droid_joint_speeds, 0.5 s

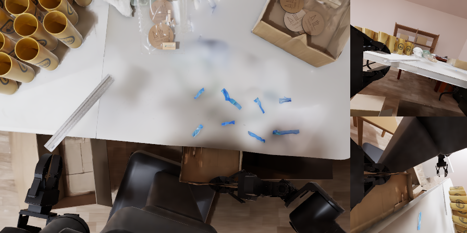R joints -8 -71 57 -126 -20 12 48, 130 -102 -38, -33 72 -61, 94 21 -25, 3. L joints 83 15 21 -107 -50 -21 52, 55 420 15, 97 19 -17, -11 -28 -95, 39. Camera 265 124 851, 5 -3 -100, 33 -94 4

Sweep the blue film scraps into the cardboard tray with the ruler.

[0.01, 0.01, -0.02, -0.01, 0.00, 0.02, 0.01, 1.00, 0.01, 0.02, -0.02, 0.00, 0.01, 0.02, 0.02, 0.59]
